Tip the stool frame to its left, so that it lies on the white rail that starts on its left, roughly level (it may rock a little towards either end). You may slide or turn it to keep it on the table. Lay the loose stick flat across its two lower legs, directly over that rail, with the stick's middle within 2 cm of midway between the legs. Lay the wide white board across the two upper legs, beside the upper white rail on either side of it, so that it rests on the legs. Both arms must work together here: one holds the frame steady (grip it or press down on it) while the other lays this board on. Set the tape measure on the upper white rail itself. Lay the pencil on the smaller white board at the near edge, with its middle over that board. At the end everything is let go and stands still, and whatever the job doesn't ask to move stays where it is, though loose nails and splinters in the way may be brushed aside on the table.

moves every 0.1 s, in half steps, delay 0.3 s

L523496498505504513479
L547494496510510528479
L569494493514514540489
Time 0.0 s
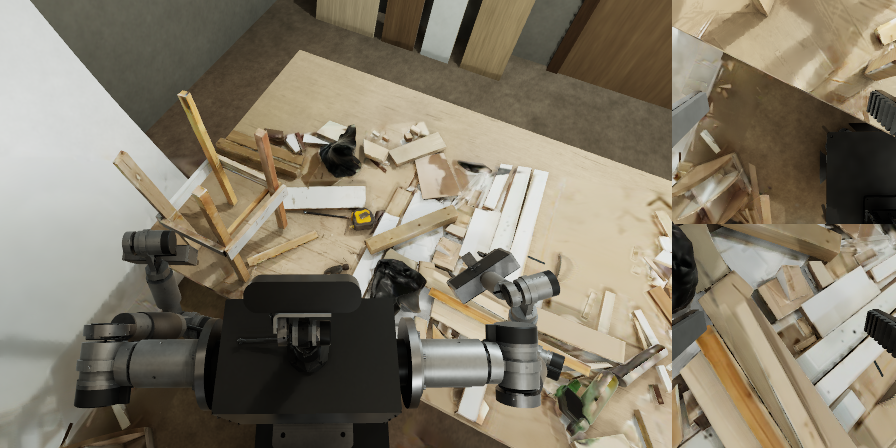C561 R591762364502581558582465546092e617758301 L387772369497596528600503498093e401760320

L582490493514516546500e544518455
L587488493515516548500e554512456
L588488493517516549500
L588488493517518549500
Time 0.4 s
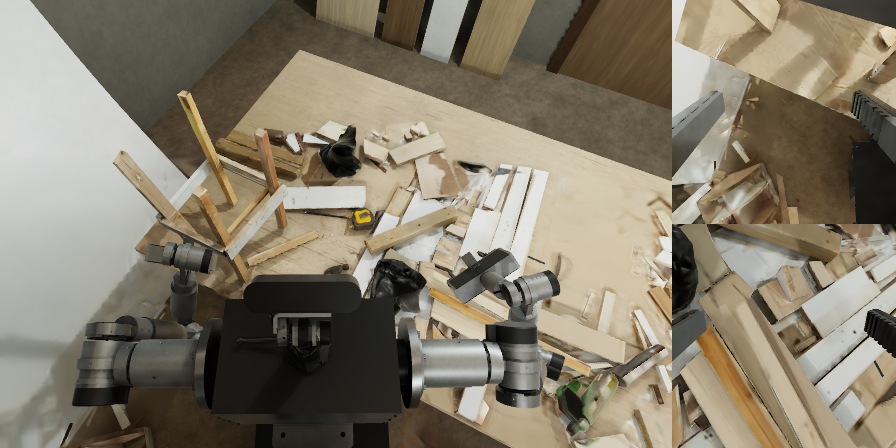C561 R591762364502581558582465546092e617758302 L398770369478590537596527492074e404762315

L587486495517518549500e574506419
L580488500516516547500e591504377
L580492500516516547500
L571498509515516548500
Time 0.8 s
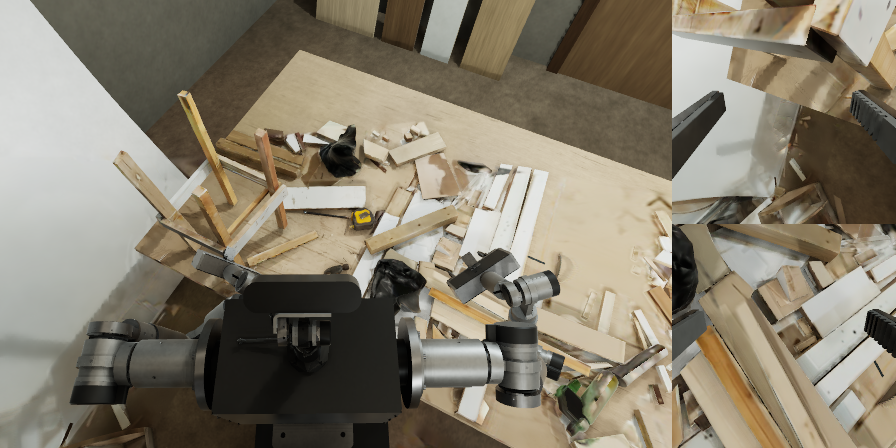C561 R591762364502581558582465546092e617758302 L418767368449568553575565488073e416764305

L560500519515516548500e517496471
L549504532517516549500e506498485
L541508539517516549500
L532512550517518549500
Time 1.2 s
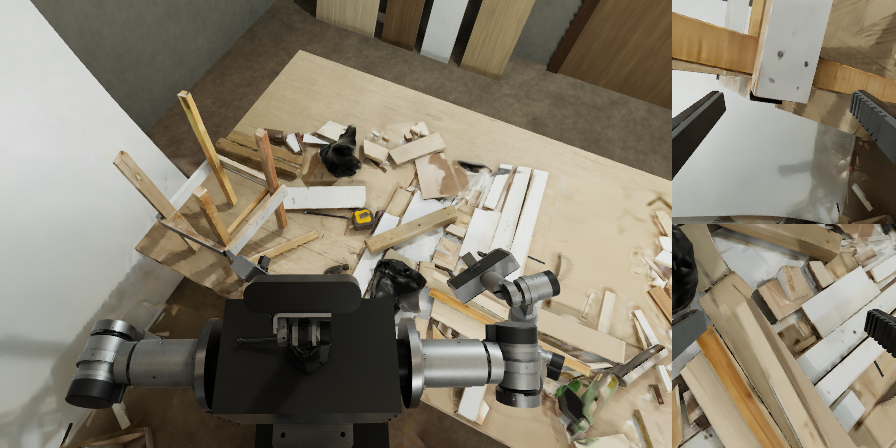C561 R591762364502581558582465546092e617758302 L431766370437543565549587489073e426764291

L524516557517518549500e490502520
L518518564517516549500e495498523
L518520564517516549500
L516516558515516543500
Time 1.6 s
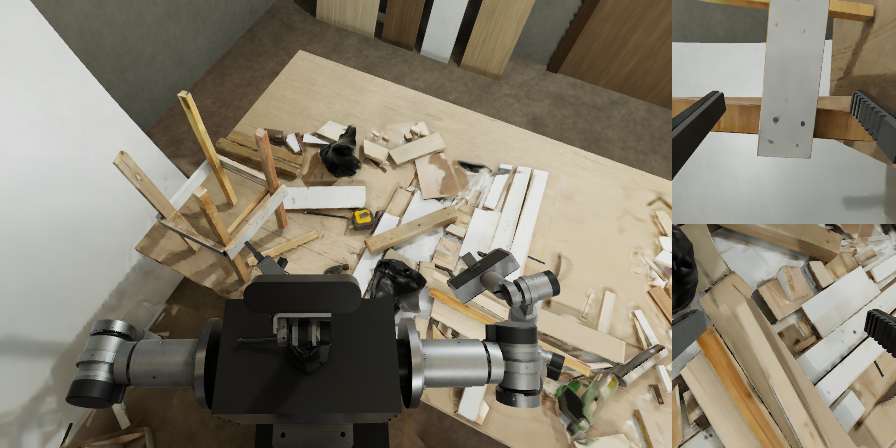C561 R591762364502581558582465546092e617758302 L438768381436506577508600499073e425764294

L514514552514514540500
L511510538511510530500e514484533
L509506526507506521500e519484523
L510506511503504509500
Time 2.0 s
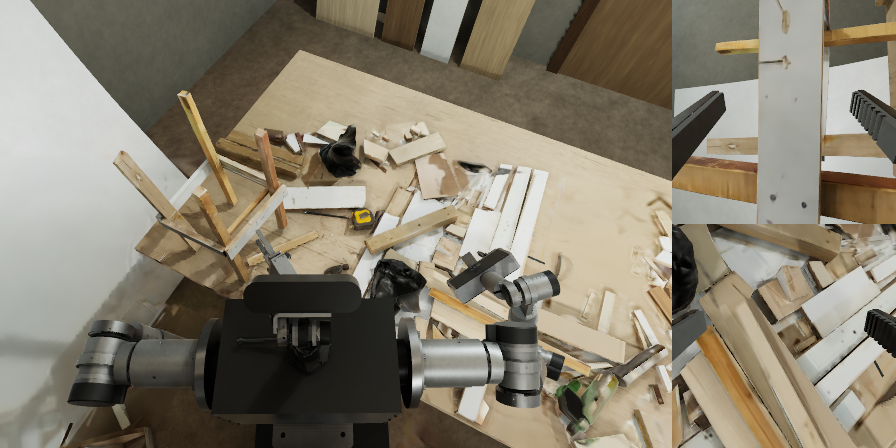C561 R591762364502581558582465546092e617758302 L441772393448477582475596512073e425762302

L506502504
L504502499
L504502499
L504504499
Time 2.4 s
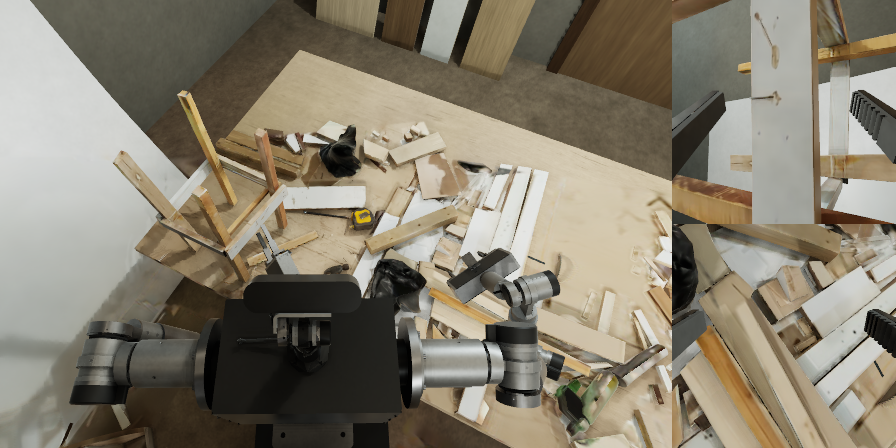C561 R591762364502581558582465546092e617758302 L442773397452469582467593516073e427760307

L504504499
hold
hold
hold
L489492518
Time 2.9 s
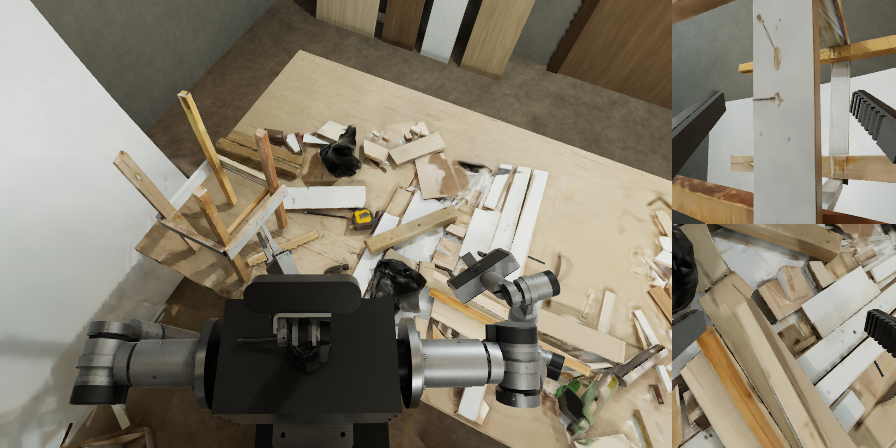C561 R591762364502581558582465546092e617758302 L442773397452469582467593516073e426760308

L480484539
L473480550499502498500
L468480555
L474484547
L480486541
L486488532
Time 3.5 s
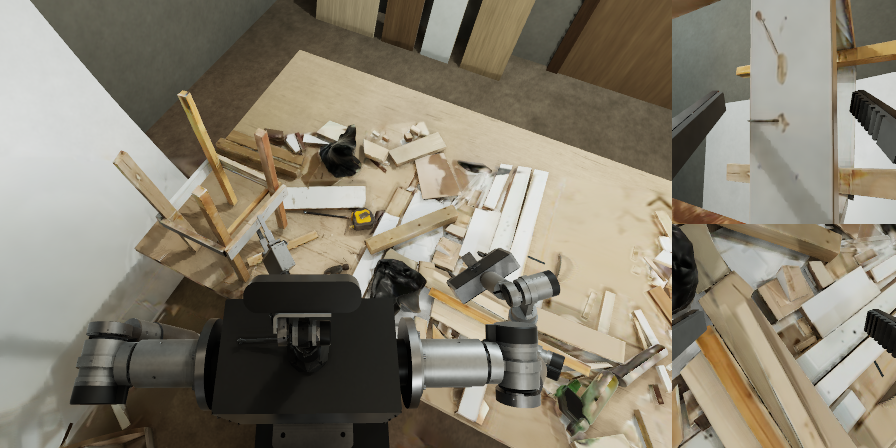C561 R591762364502581558582465546092e617758302 L438769405453470583469594516073e422761309

L488490525
L494496513
hold
hold
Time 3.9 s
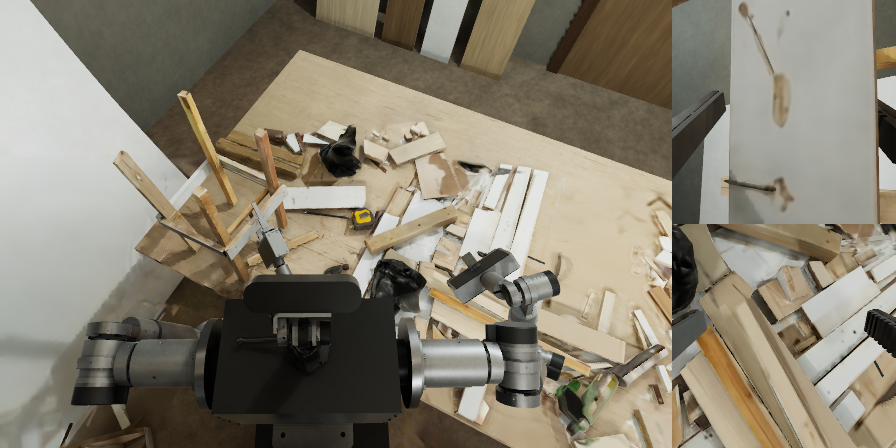C561 R591762364502581558582465546092e617758302 L435766413453470583469594516073e419760313

hold
hold
L500500500498500501460
L500500500498500501460
L500500500500500500460
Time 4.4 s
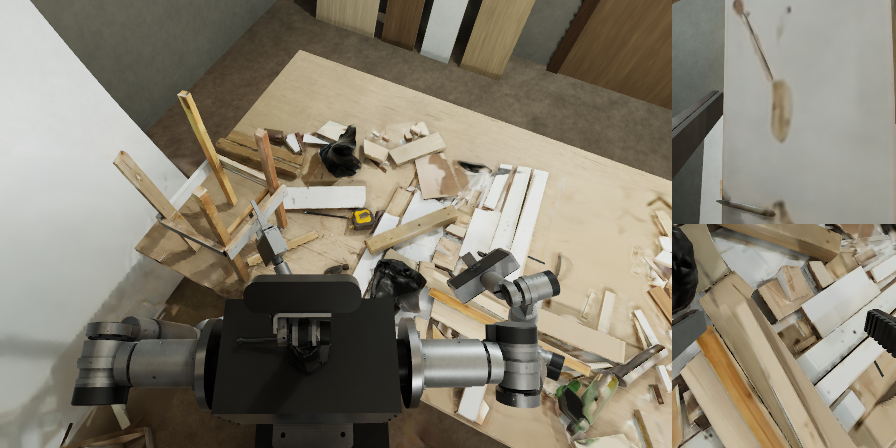C561 R591762364502581558582465546092e617758302 L434766414453470583469594516073e418760314

L500498500500500500460
L500498500500500500460
L500500500500500500460
L500500500500500500460
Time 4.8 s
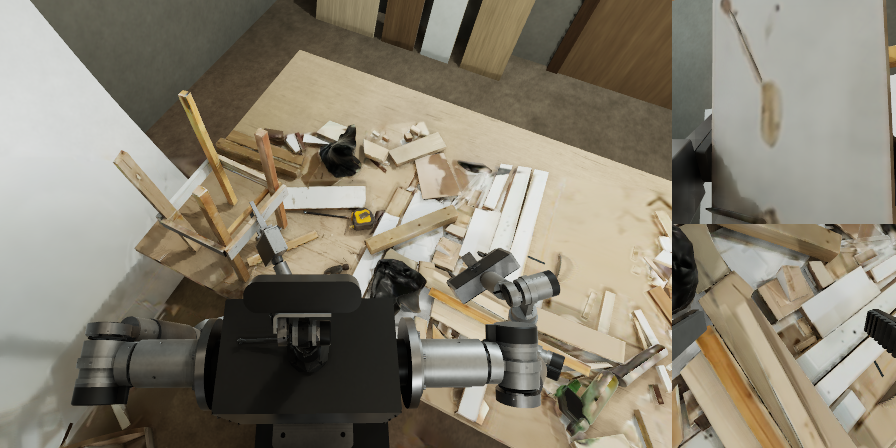C561 R591762364502581558582465546092e617758302 L434767415453471583468594515047e418760314

L484478508497500492490
L467460516493500486490
L453452518490500478490
L447450523488502477490
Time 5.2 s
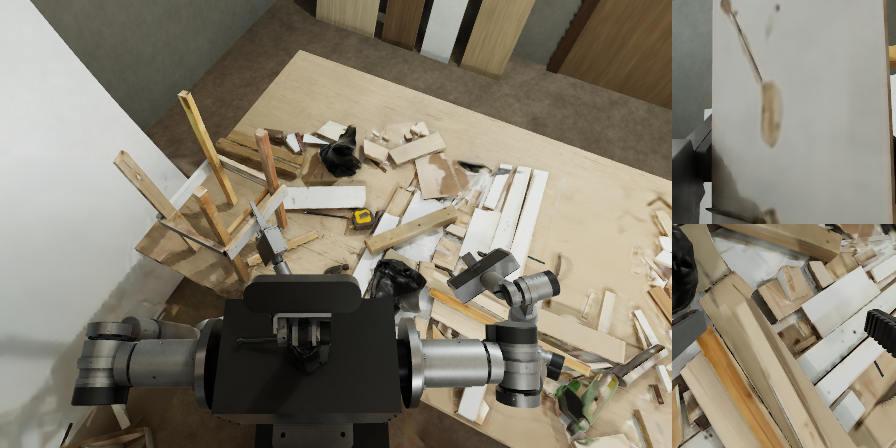C561 R591762364502581558582465546092e617758302 L433766415453472584470594514047e417761313

L442452522487502475490
L439456519485502476490
L440462517483504474490
L446466515483504476490
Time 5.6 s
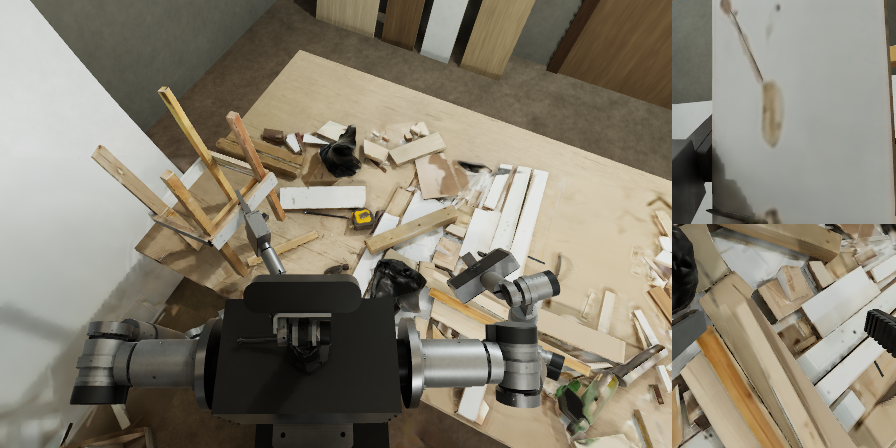C561 R591762364502581558582465546092e617758302 L423757419450488586488599507046e408765309

L446470510485504476490
L448476510484506474490
L450482509483506474490
L454488508483506476490
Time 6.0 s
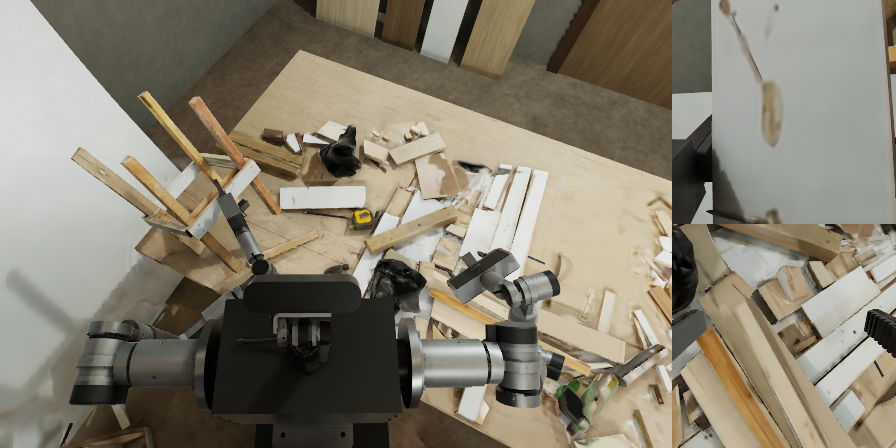C561 R591762364502581558582465546092e617758302 L410750422451509587509599495046e403766306

L456492509483508476490
L456496509483508476490
L459500510484506478490
L460504512483506476490
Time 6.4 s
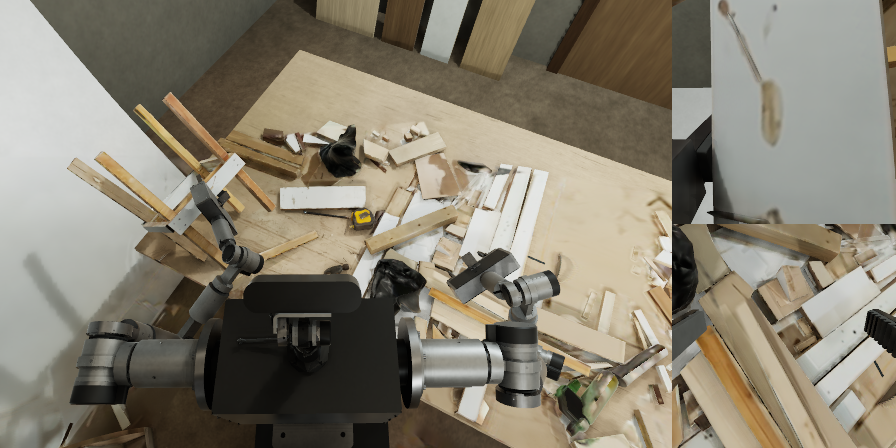C561 R591762364502581558582465546092e617758302 L400748423458530586529594482046e402765308

L463512515483508476490
L464514517485508476490
L462520519483506476490
L461524522483506476490
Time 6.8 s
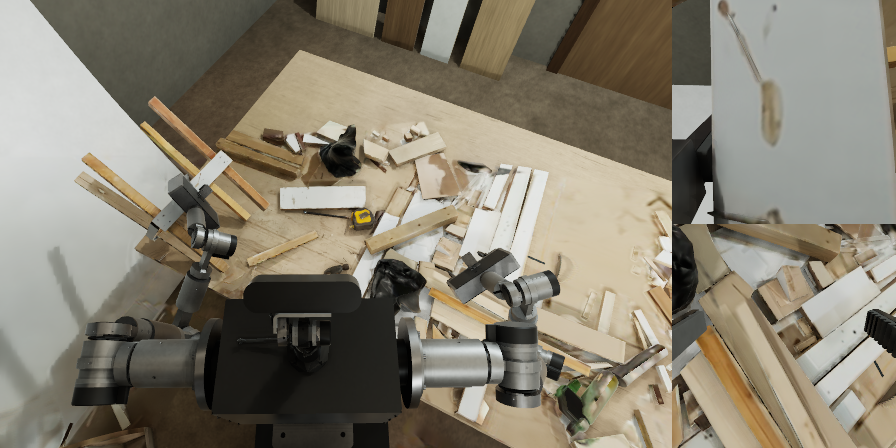C561 R591762364502581558582465546092e617758302 L392751425470549582546583468046e400763314

L463524521485506476490
L462524519488506477490
L466524518489506481490
L469520519492504482490
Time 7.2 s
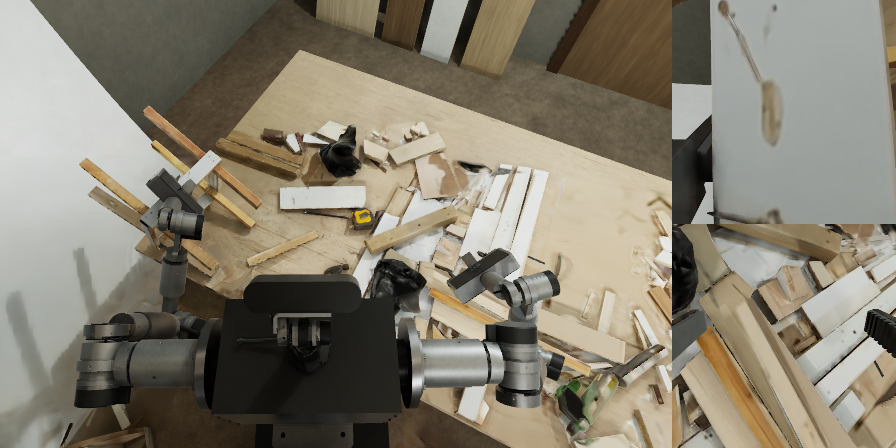C561 R591762364502581558582465546092e617758302 L384757428483564575560567456046e394759322

L473510520492502484490
L476502521493502486490
L477500521494502489490
L479500520494502489490
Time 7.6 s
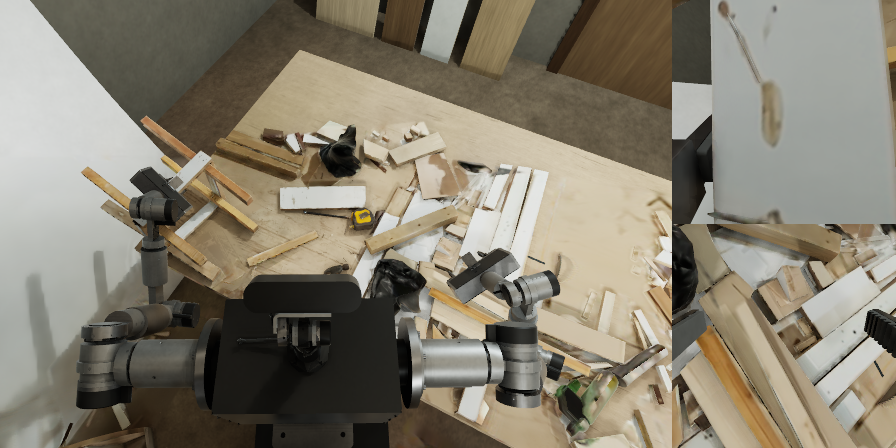C561 R591762364502581558582465546092e617758302 L377763431496572569568552449047e388755327

L483502517495502491490
L484506516495502491490
L491502510
L498498505
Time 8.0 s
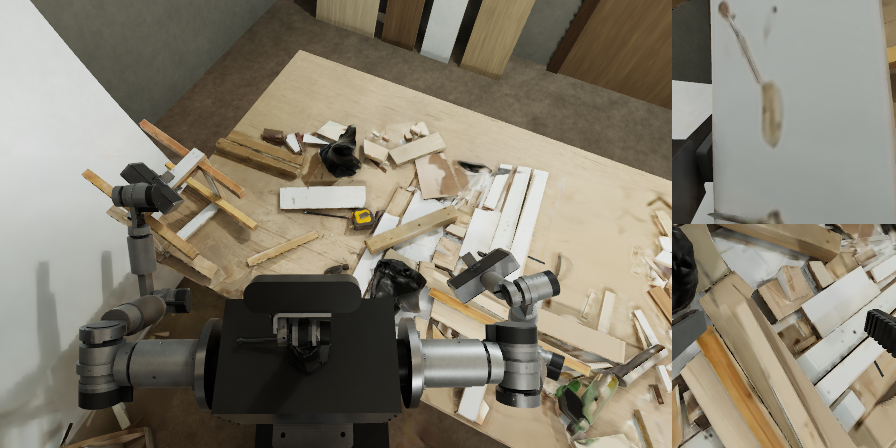C561 R591762364502581558582465546092e617758302 L372765434503576565572543446047e384751332

hold
hold
hold
L501498502503500501530
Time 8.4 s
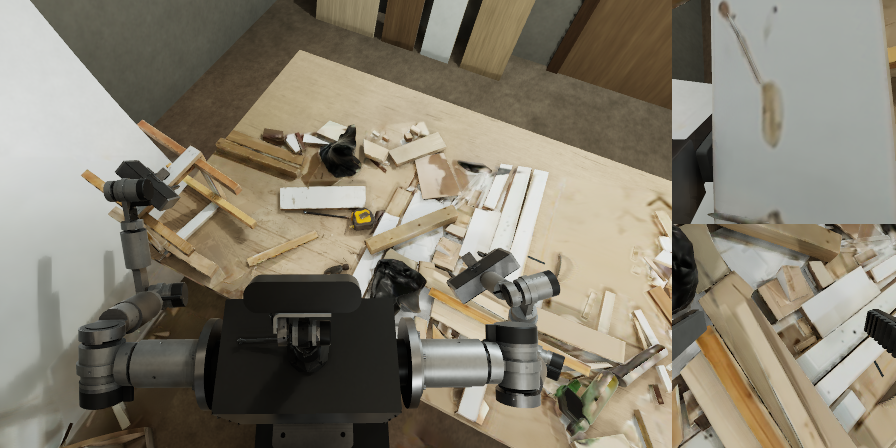C561 R591762364502581558582465546092e617758302 L370765436505577563574540445047e382749334

L501498502503500501530
L499498503500500500525
L503498501499500498512
hold
hold
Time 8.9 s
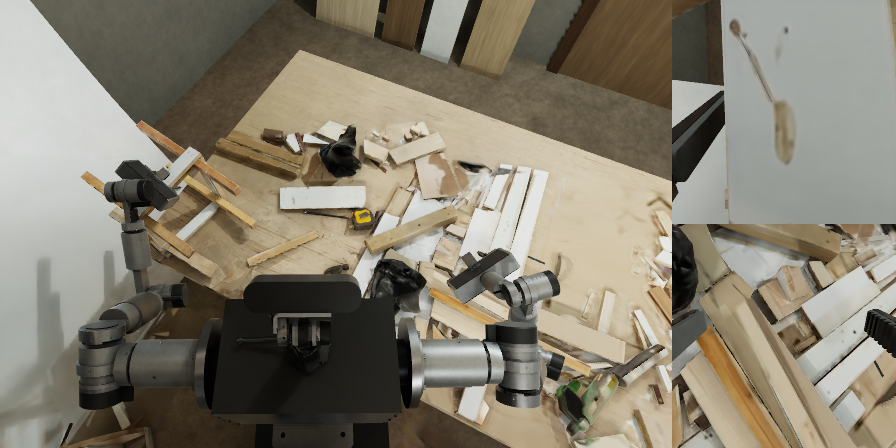C561 R591762364502581558582465546092e617758302 L370764436505577564573541445069e382749334

hold
L497476478
L496450457
L497434444
L497424436
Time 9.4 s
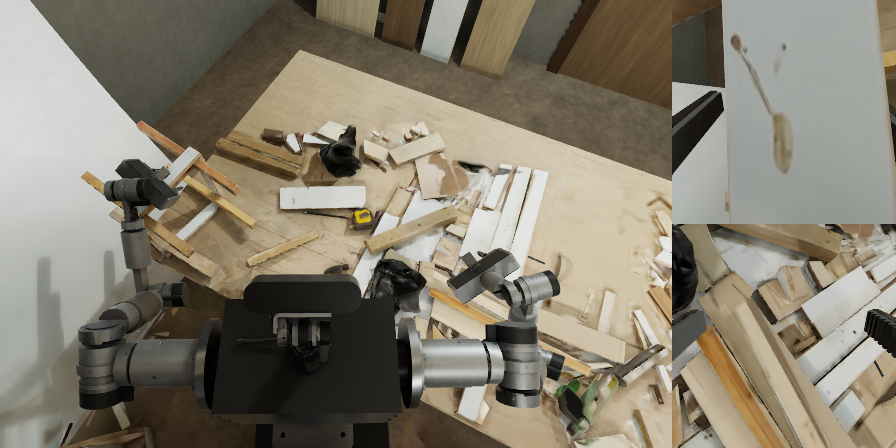C561 R591762364502581558582465546092e617758302 L370763436505576564573541445075e382748335

L514440436498502501500
L532460440497504503500
L561494445493506505500
L584518450491508503500
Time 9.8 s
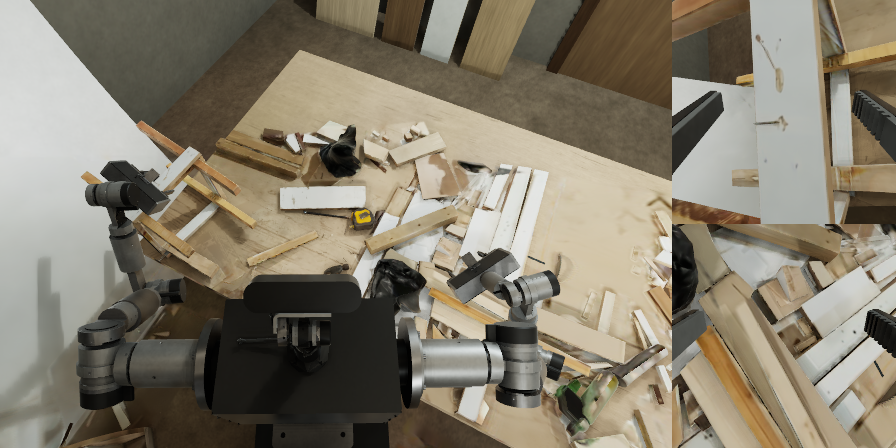C561 R591762364502581558582465546092e617758302 L370748422505577564573541445075e382747336

L600534453488510502500
L603542456487508505500
L606546452487508505500
L606544452487510505500
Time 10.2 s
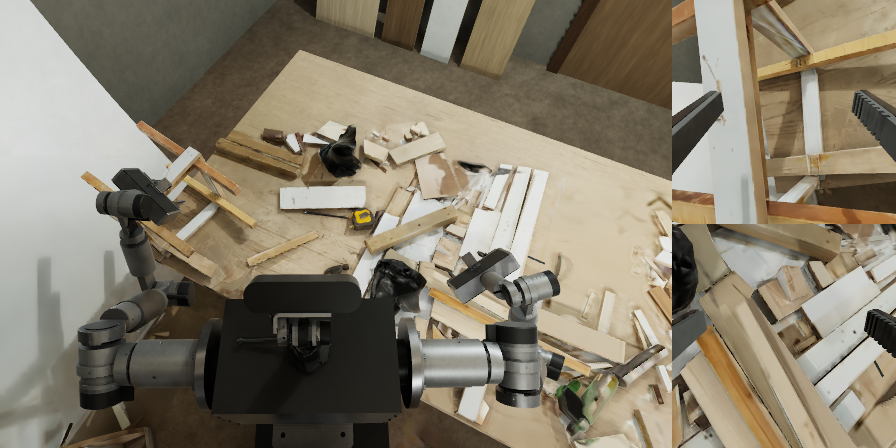C561 R591762364502581558582465546092e617758302 L384748412507580560569540440075e387748336

L607544454487510505500
L607544454487510505500
L606550459485510505500
L604556464485510505500
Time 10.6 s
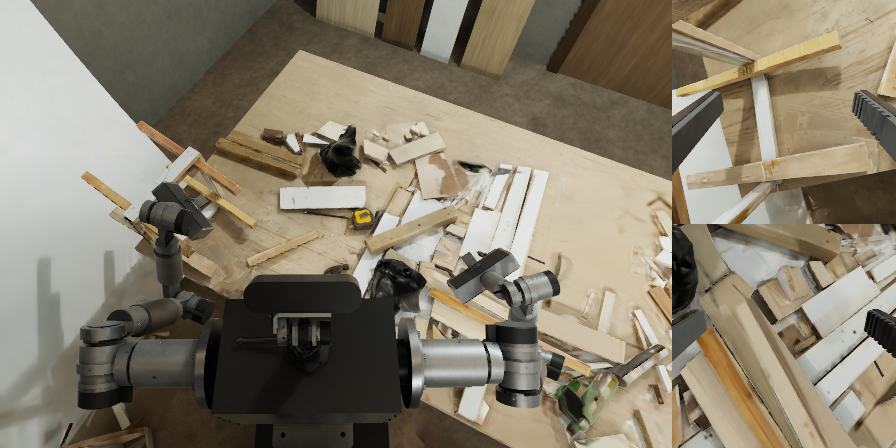C561 R591762364502581558582465546092e617758302 L407757403507585552563536431075e400753332

L598566478483510506500
L595576492479510507500e533498491
L585586508477512506500e526488508
L575590521477512506500
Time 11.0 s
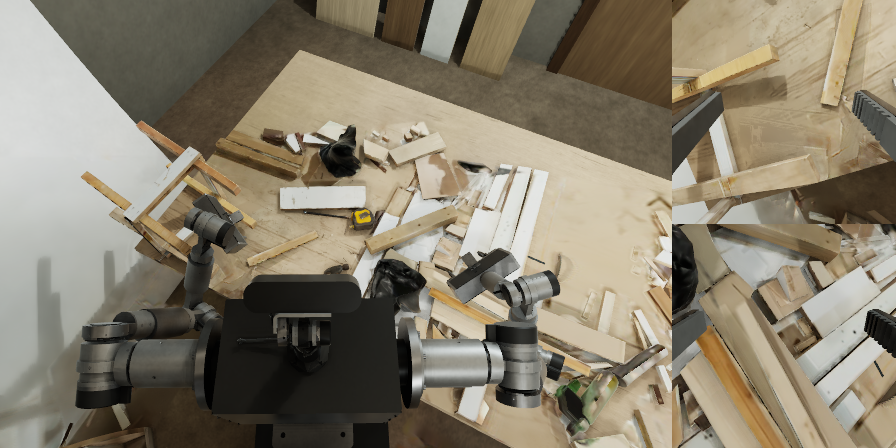C561 R591762364502581558582465546092e617758302 L429769395507591541556530423075e411755327

L567594529475510509500
L563594535475510509500
L550580535479508505500
L541568532482508504500
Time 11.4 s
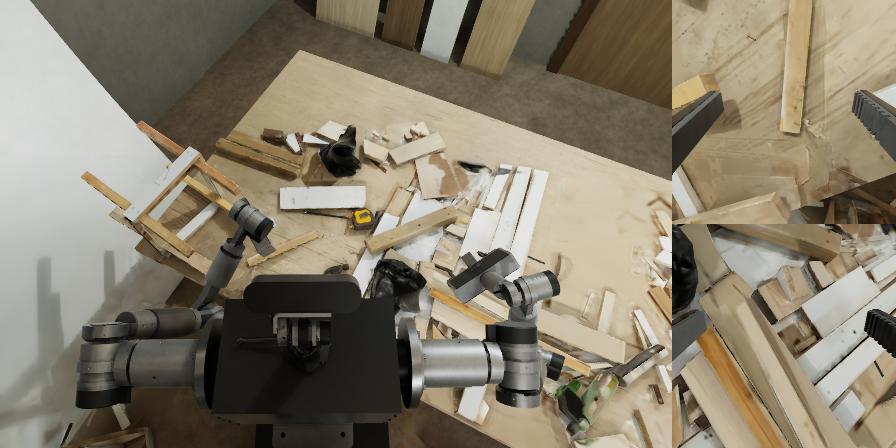C561 R591762364502581558582465546092e617758302 L446789396504597523548518414075e417752328

L520548533492504501500
L502534531
L498514518
L499502504
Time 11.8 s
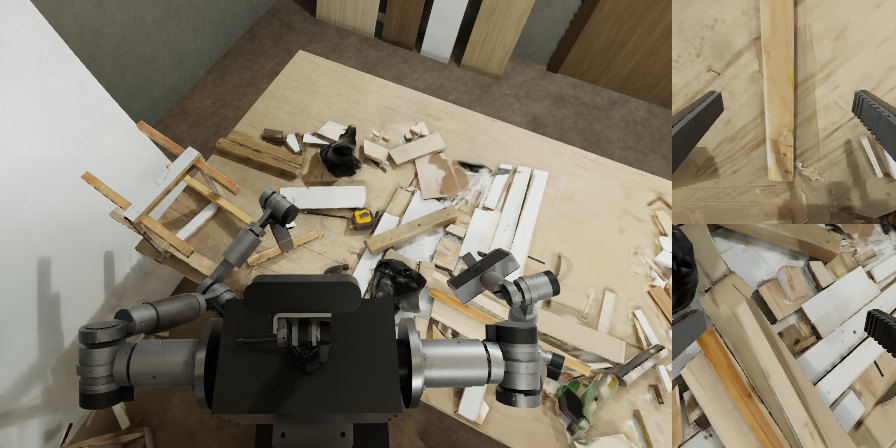C561 R591762364502581558582465546092e617758302 L456806403501600508543507410075e422743336

hold
hold
L500522500500500500472
L501544502500500500472
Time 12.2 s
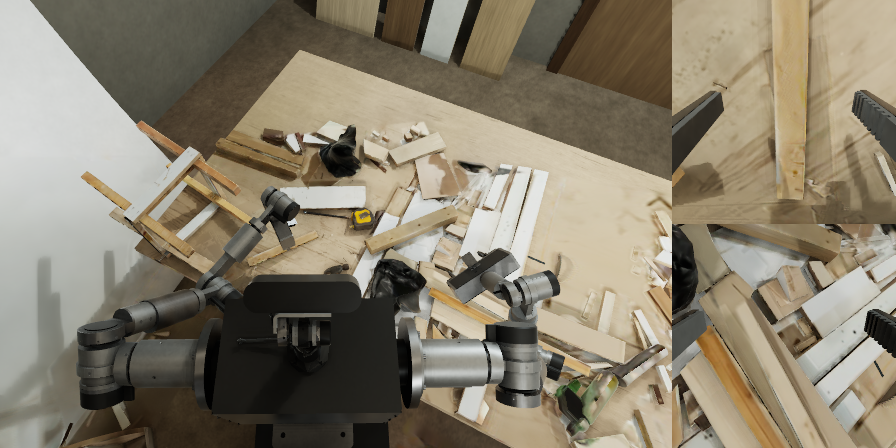C561 R591762364502581558582465546092e617758302 L456809406501600508543507410075e422741339

L501554502498500501482
L501554502498500501494
L501542502
L501530502
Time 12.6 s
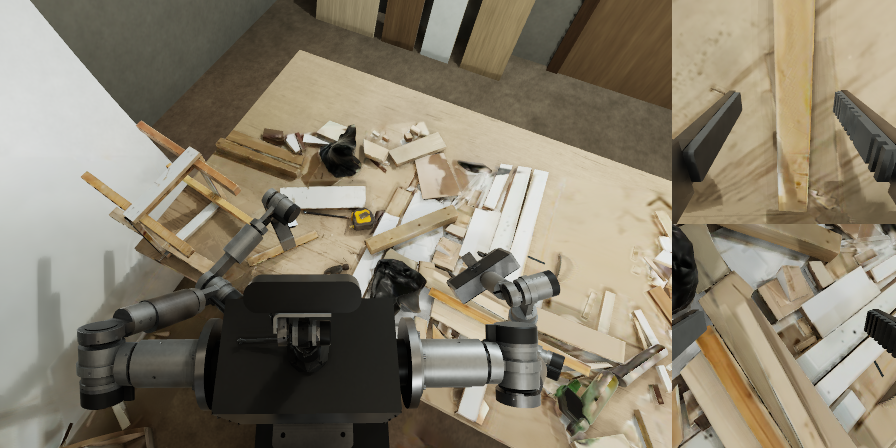C561 R591762364502581558582465546092e617758302 L456816407501600508542507410051e422740339

L501524502
L503520501
L503510501
hold
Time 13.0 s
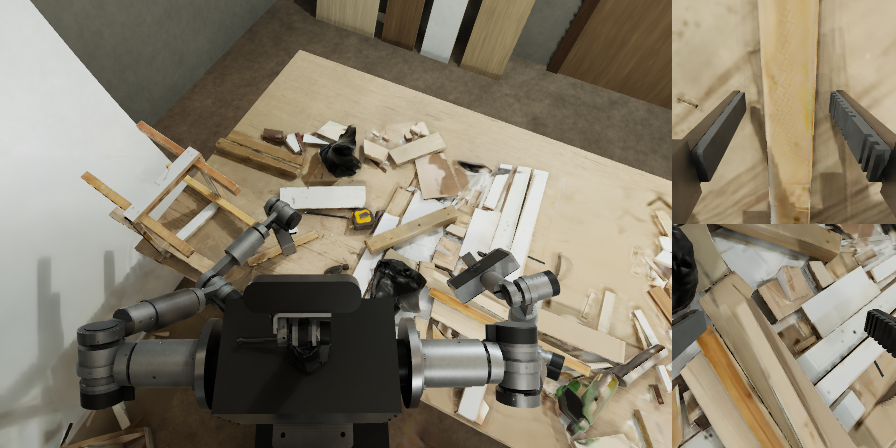C561 R591762364502581558582465546092e617758302 L456824407501600507542506410049e422740339

hold
hold
hold
L500500500500500500460
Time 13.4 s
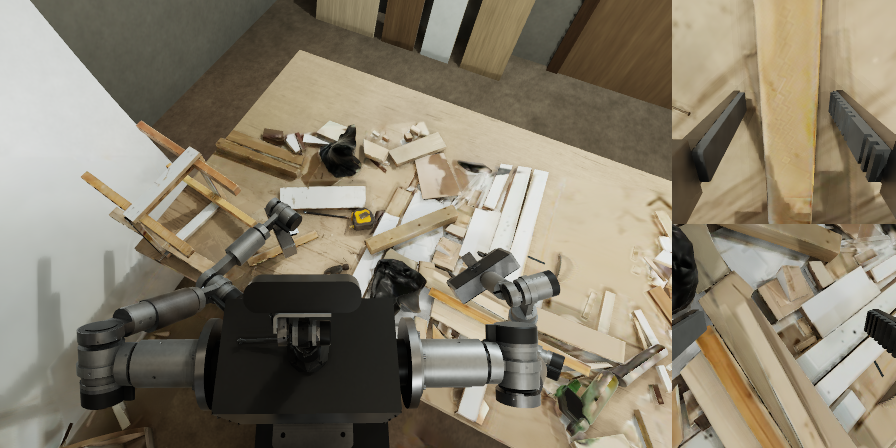C561 R591762364502581558582465546092e617758302 L456825407501600507542506410049e422740340

L500500500500500500460
L500500500500500500462
L500500500500500500471
L500500500500500500471
L500500500500500500471
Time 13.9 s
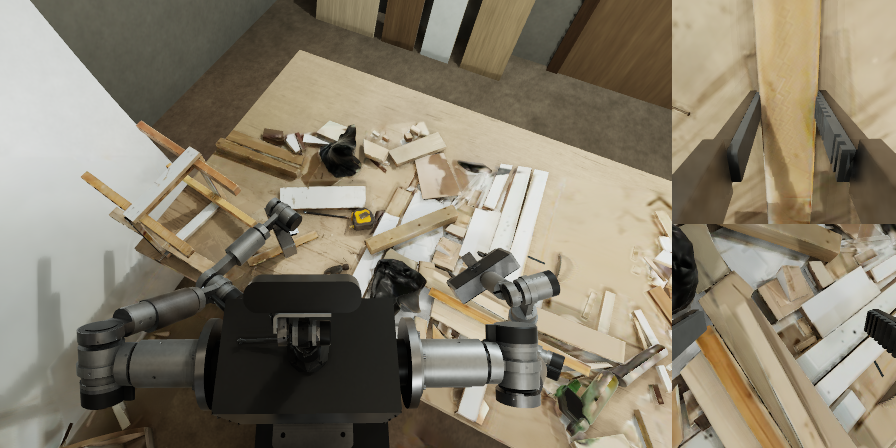C561 R591762364502581558582465546092e616758302 L456825407501600507542506410030e422740340

R477508521499504504500 L497472499
R452516540499506509500 L495444498503498501490
R431522558500508511500 L472434486511492509490
R419528571498510513500 L451436475519486517490
R412528575499512515500 L427444462525478523490
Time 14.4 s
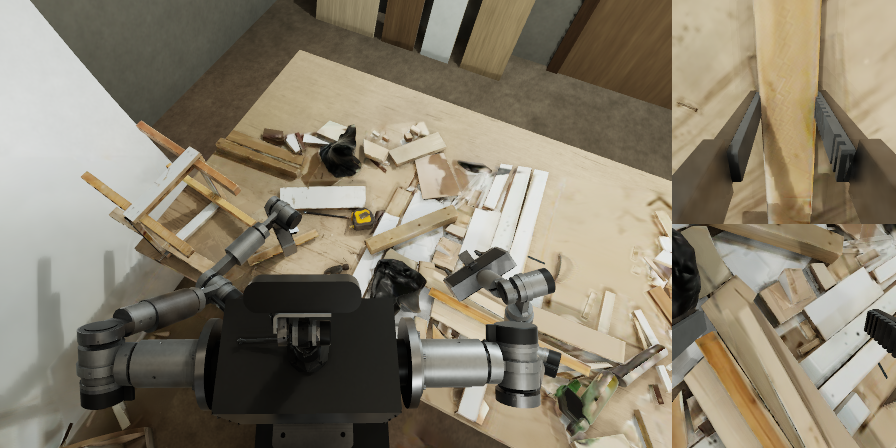C561 R587763367501582558583467545092e613759304 L457821408501600508543507410029e422741338

R413528573499512515500 L415446456531472527490
R413528573499510515500 L405456459533472529490
R415528572501510515500 L403462470533474529490
R411530573499512515500 L399476489531474527490
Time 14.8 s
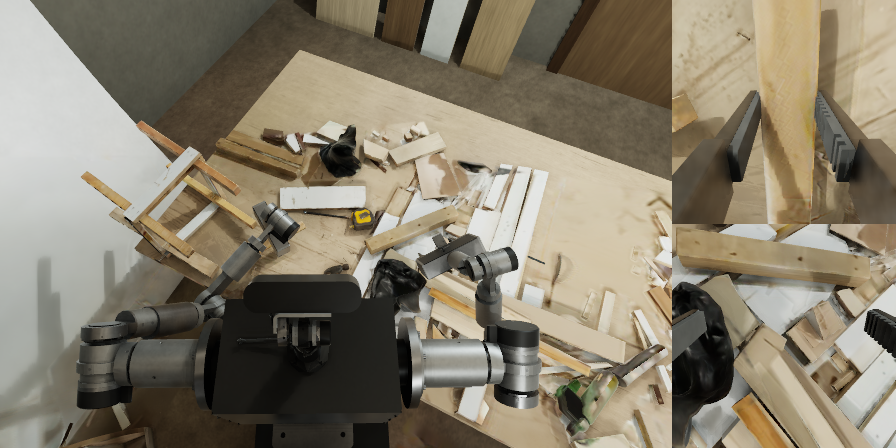C561 R570769382498582557590477538092e600762311 L445806403486596524552528419029e419751329

R415528572499512515500 L403488506528476524490
R413526573499510515500 L407500524525480523490
R412528571498510513500 L414510534522482520490
R422536569500510513500 L419516541519484517490
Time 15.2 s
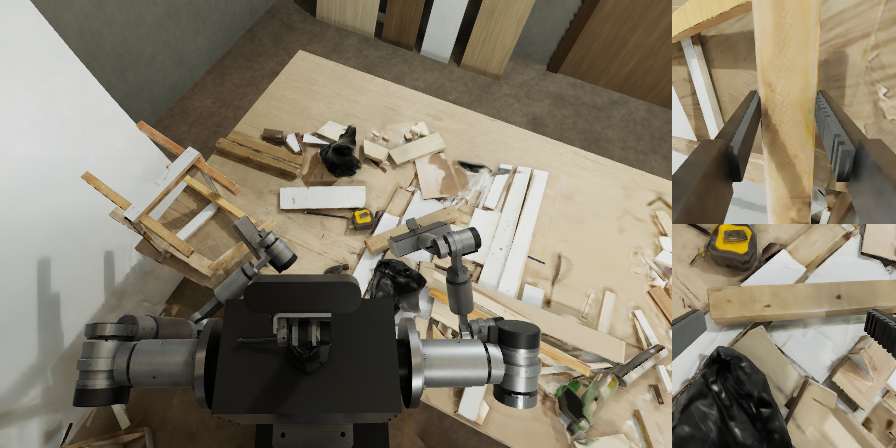C561 R552775397493582557595488529092e586762316 L424799399460583540558556441029e412759319

R431542564500508511500 L423518546519486517490
R449552556500506506500 L428520542516486516490
R464562549499504504500 L428518544515486514490
R480570539 L444512534512490511490
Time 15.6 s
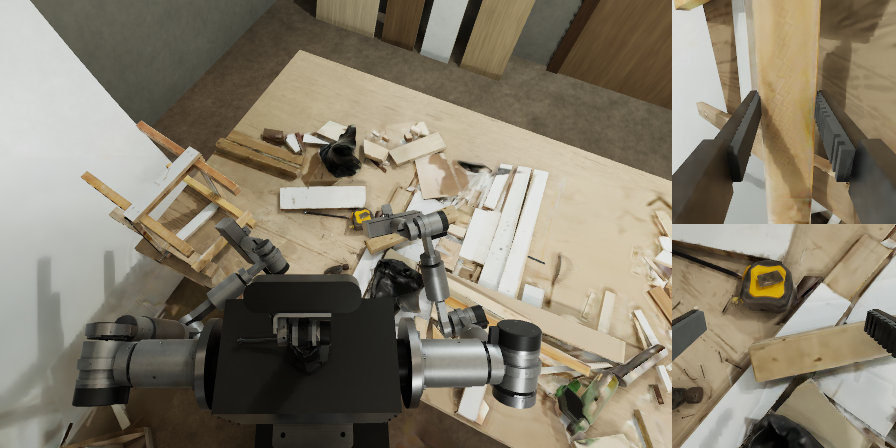C561 R535783412489582557598498522092e574760321 L406802405444569545556572459029e405761318

R490566531 L462508524510494509490
R495556523 L479504514506498504490
R496542518 L495500504
R497520510
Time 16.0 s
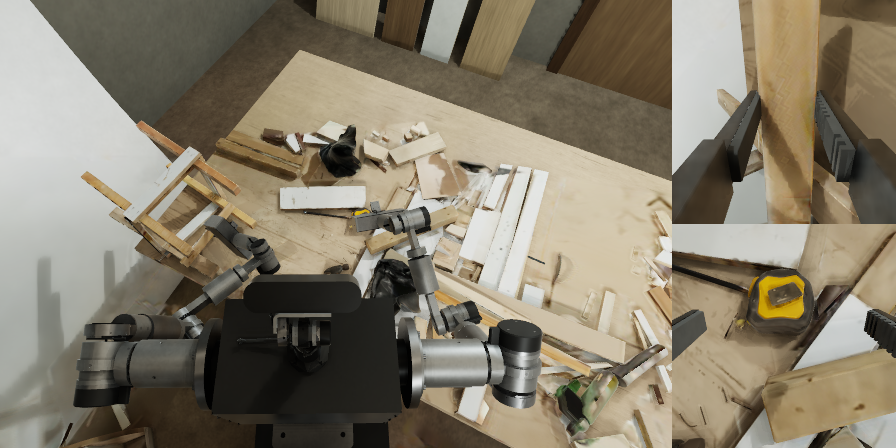C561 R529796422488582556598501519092e570759322 L393806413434559546552581472029e402760321

R499504503
hold
hold
L483504512
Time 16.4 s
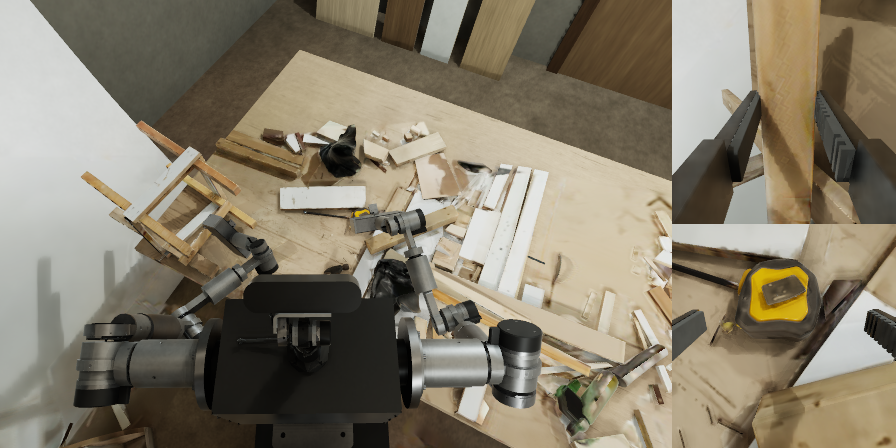C561 R528804425489582556598500519092e570759322 L391806415433557547551582473029e401759322

L464510523500498500490
L457510530
L458510532501498502490
L457512530501496502490
L459510529
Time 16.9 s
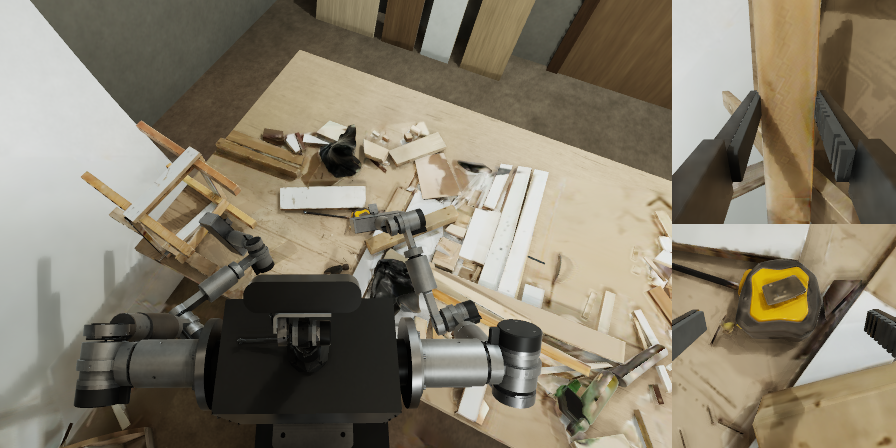C561 R528804425489582556598500519092e570759322 L387807418433557547551582473029e399759324

R494518513 L470508529
R490536525 L478506529
R487544530 L491504524500502500490
R486546532501498502500 L503502520500504500490
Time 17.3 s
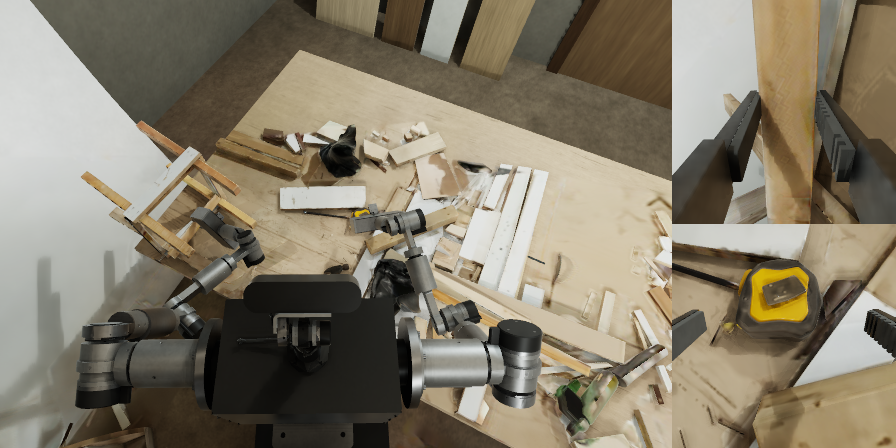C561 R528804426489582556598501519092e569758323 L378810424431557546551582474029e397756328

R487540530 L497502516500512500490
R492532526 L488502513502520499490
R495526521 L490506508501516497490
R495522517 L490510501500510500490
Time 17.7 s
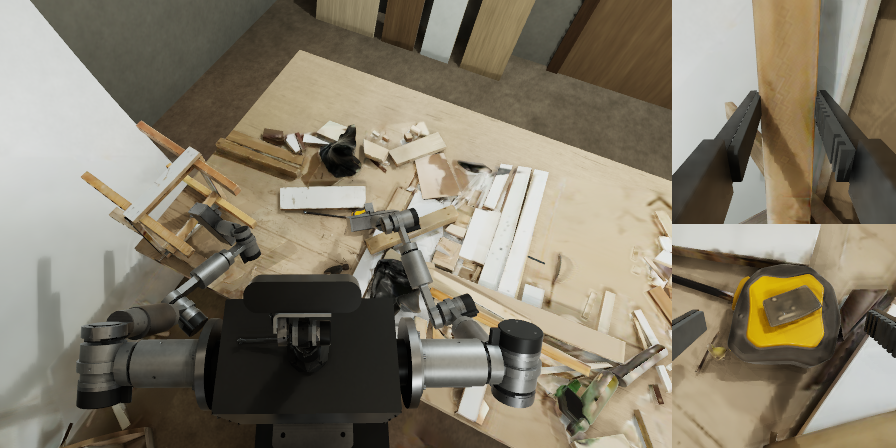C561 R525814432488582556598501520092e567756326 L376811428432557547550582473029e396754330

R496512508 L494506500
hold
hold
hold
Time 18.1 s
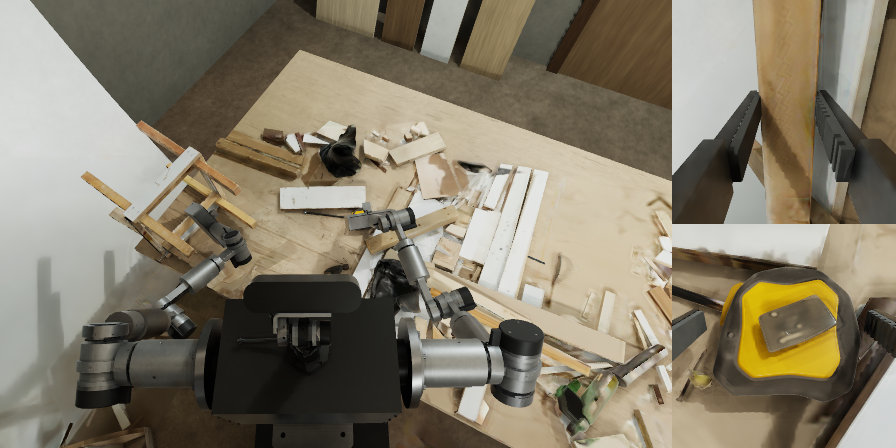C561 R524819436488582556598501520092e566754329 L374812430438557554548582469029e389756327

R500500500502500499460 L500500500500500500517
R500500500502500499460 L500500500500500500517
R500502500500500500460 L500500500500500500514
R500500500500500500460
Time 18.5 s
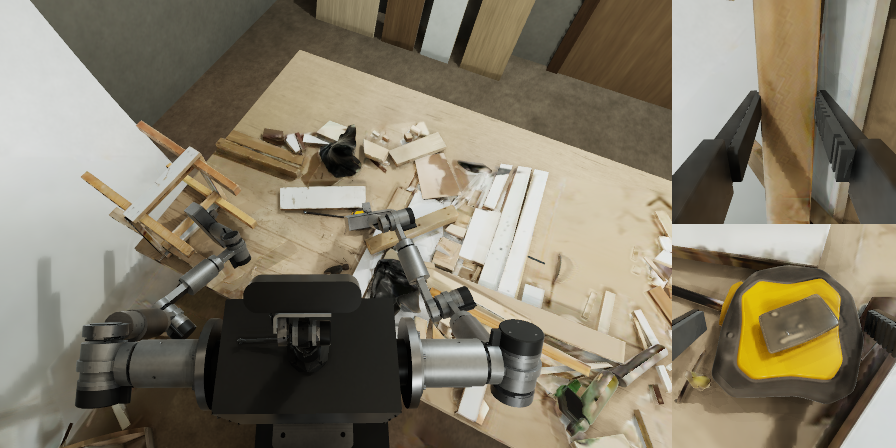C561 R524819436488582556598501520087e566754329 L374812430438556554548582469031e389756327

R502500499500500500460
R502500499500500500460
hold
R496472499 L520490485
